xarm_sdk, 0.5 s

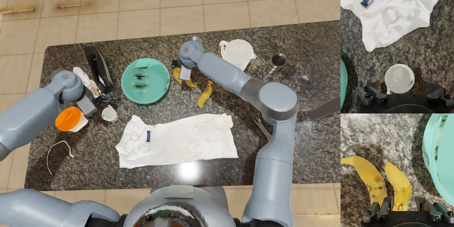R 671 24 51, 29 24 -93, 13 95 29, 41. L 426 363 125, 0 0 -100, -64 77 0, 88. Camera 156 -35 1020, 27 9 -96, 1 -100 -10
right.set_servo_cartesian([671.2, 23.7, 51.4, 162.8, 14.4, 167.6])
right.set_gripper_position(338)
left.set_servo_cartesian([425.6, 363.1, 125.5, -180.0, -0.2, -140.4])
left.set_gripper_position(723)

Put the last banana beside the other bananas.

right.set_servo_cartesian([662.4, 15.4, 85.2, 162.3, 14.2, 167.8])
right.set_gripper_position(434)
left.set_servo_cartesian([425.7, 363.2, 125.5, -180.0, -0.2, -140.4])
left.set_gripper_position(729)
